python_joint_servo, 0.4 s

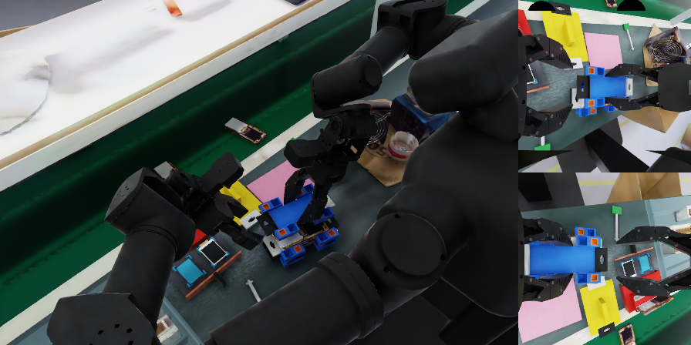R joints -81 -27 90 -123 -120 57 -46, 269 72 96, 11 36 -93, 96 -27 1, 54. L joints 76 100 61 -122 33 11 -60, 302 183 110, -16 -55 -82, -96 28 0, 70. Camera -56 497 862, 47 -44 -77, -69 -73 0
right.servo_j([-1.419, -0.475, 1.572, -2.152, -2.100, 1.000, -0.808])
right.gripper.move(0.054)
left.servo_j([1.325, 1.740, 1.058, -2.136, 0.585, 0.199, -1.053])
left.gripper.move(0.070)

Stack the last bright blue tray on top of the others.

right.servo_j([-1.411, -0.465, 1.581, -2.155, -2.121, 0.979, -0.836])
right.gripper.move(0.040)
